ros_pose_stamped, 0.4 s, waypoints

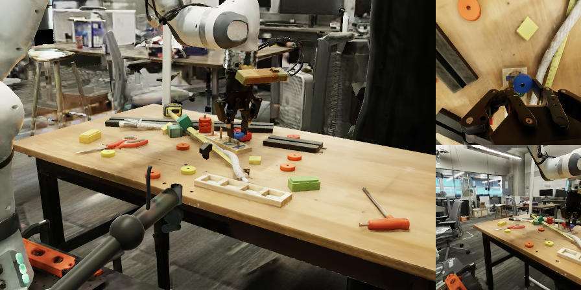R 662 -103 55, -3 0 -100, -92 38 2, 35. Camera -446 -809 437, 78 54 -30, 57 -82 0
pose: {position: {x: 0.6616, y: -0.1035, z: 0.0555}, orientation: {x: 0.555, y: -0.831, z: -0.006, w: 0.013}}
gripper: {position: 0.0352}

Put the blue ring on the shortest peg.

pose: {position: {x: 0.6716, y: -0.1008, z: 0.0421}, orientation: {x: 0.566, y: -0.824, z: -0.001, w: 0.000}}
gripper: {position: 0.0121}
